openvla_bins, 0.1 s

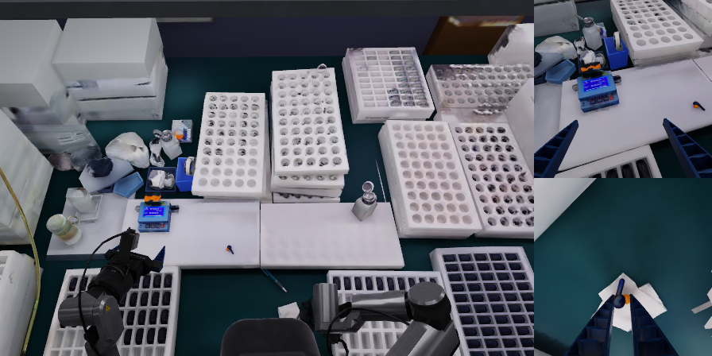R 105 463 1228, -16 43 89, -57 69 -44, 18. L -362 204 1125, 18 -41 89, 97 21 -10, 101. Camera 1302, 2 -50 -87

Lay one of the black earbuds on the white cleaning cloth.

128 128 128 127 129 130 76 128 128 128 128 128 128 255
